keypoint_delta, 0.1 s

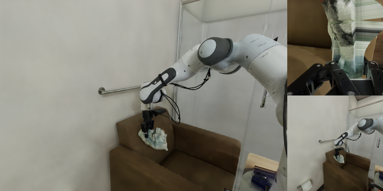R 38 469 832, 4 98 -22, -52 -16 -84, 40. Camera 456, 0 23 97, 100 -2 0

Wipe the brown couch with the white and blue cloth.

R535514518402488471459497531
